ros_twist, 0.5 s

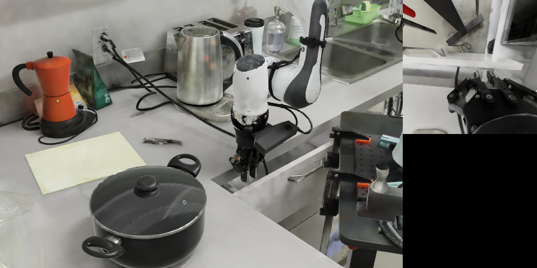R 417 -16 -27, -4 -5 -100, 55 83 -6, 29. Camera 276 1111 751, 21 -84 -50, -97 -24 0

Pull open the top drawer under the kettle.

twist: {linear: {x: -0.001, y: 0.000, z: -0.012}, angular: {x: 0.01, y: 0.00, z: -0.01}}
gripper: {position: 0.028}
